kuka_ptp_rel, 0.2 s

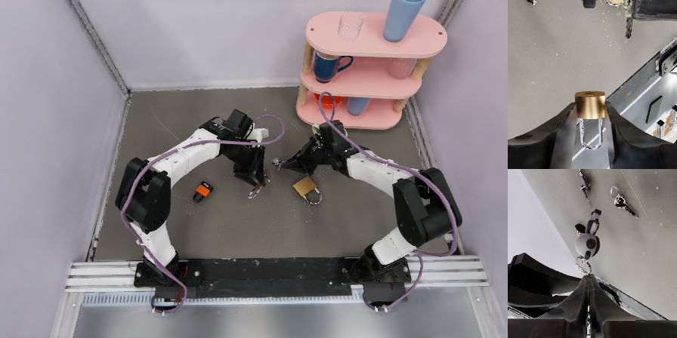R joints 22 89 49 -6 -30 73, 308 -59 130, 37 69 -63, -45 -46 -77, 2. L joints -34 103 79 -47 30 -18, 250 26 129, -6 -57 -82, -34 -76 56, 29. Camera -171 15 975, 48 3 -88, -1 -100 -4

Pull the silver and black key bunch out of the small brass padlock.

R: PTP_REL {A1 3.82, A2 -1.34, A3 -0.95, A4 -2.96, A5 3.44, A6 -3.42}
R: GRIP(0.0)
L: PTP_REL {A1 -0.95, A2 -7.10, A3 -8.66, A4 4.23, A5 -6.34, A6 2.23}
L: GRIP(0.0)
